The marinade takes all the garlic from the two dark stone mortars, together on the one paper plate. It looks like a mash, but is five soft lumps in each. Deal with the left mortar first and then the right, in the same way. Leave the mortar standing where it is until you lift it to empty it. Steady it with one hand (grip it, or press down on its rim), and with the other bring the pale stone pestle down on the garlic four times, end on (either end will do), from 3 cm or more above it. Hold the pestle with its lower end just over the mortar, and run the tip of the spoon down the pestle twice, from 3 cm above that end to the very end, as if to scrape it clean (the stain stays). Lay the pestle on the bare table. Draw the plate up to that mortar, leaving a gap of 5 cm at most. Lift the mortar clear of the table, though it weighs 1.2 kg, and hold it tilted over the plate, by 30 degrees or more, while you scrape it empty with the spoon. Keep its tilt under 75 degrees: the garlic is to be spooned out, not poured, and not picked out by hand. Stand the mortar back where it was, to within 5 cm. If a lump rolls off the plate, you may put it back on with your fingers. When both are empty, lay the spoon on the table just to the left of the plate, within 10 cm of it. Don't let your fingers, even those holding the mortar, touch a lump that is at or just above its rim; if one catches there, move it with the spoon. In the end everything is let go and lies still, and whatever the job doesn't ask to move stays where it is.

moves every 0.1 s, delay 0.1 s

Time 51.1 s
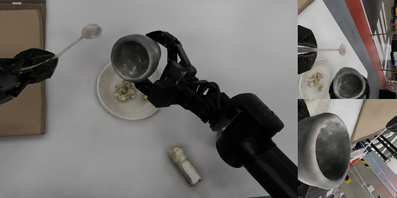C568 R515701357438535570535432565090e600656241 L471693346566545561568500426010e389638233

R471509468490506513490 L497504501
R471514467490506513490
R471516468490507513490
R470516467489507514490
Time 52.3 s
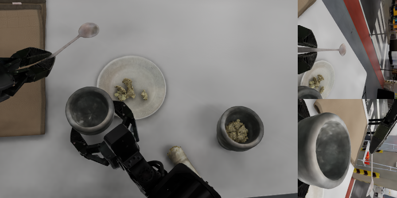C568 R487719323445537575579496561090e580672214 L470694346566545561568500427010e389639233

R486515487497500505490
R492513494e500500505
R492511494e502500507
R491506495501497500490
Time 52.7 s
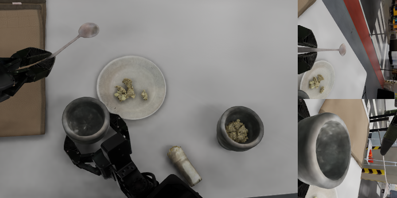C568 R486725321445537575581501559090e577672212 L470694346566545561568500427010e389639233

R492506494
R493505493500497500514
R493505492500497500506
R493505492500498500505
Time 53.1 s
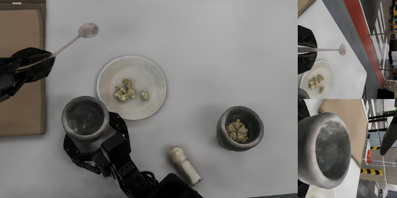C568 R485725322445536575581500559091e577672213 L470694346566545561568500427010e389639233

R494507491
R495509490498497499500
R495510489498497499500
R496509491
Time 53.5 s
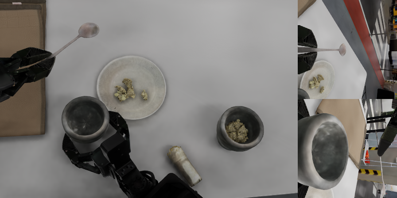C568 R484724322444535575580500560095e577672213 L470694346566545561568500427010e389639233

R497507493
R498504496
R499502498
hold
